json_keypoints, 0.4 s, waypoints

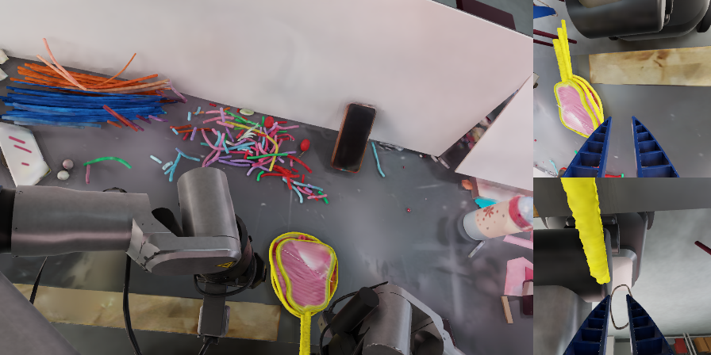R 32 -133 44, -40 3 -92, -4 -100 -2, 20. L 212 69 132, -13 -36 -92, 2 93 -36, 24. Camera 105 243 865, 40 -27 -88, 7 -95 32
{"right": {"points": [80.1, -137.2, 154.4, 33.3, -113.3, 44.7, 31.6, -153.2, 44.0]}, "left": {"points": [227.6, 112.0, 243.5, 212.9, 89.5, 124.4, 212.1, 48.3, 140.6]}}

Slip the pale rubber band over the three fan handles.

{"right": {"points": [84.9, -125.2, 150.3, 35.9, -112.8, 41.0, 35.1, -132.8, 41.0]}, "left": {"points": [227.8, 112.1, 243.5, 213.0, 89.5, 124.4, 212.2, 48.1, 140.7]}}
